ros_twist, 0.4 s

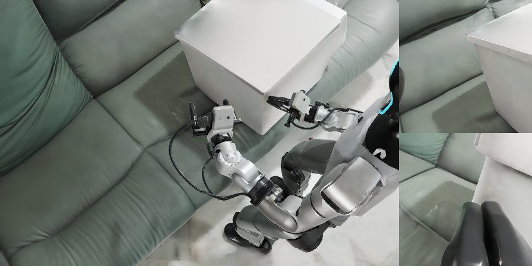R 292 -88 722, 96 24 -13, 26 -94 22, 0. L 379 91 858, 81 -57 -17, -59 -78 -20, 77. Camera 47 502 1900, 26 -30 -92, -77 -64 -1

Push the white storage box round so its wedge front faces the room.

right_twist: {linear: {x: 0.060, y: 0.044, z: -0.005}, angular: {x: 0.05, y: 0.07, z: 0.05}}
right_gripper: {position: 0.000}
left_twist: {linear: {x: 0.000, y: 0.000, z: 0.000}, angular: {x: 0.00, y: 0.00, z: 0.00}}
left_gripper: {position: 0.078}
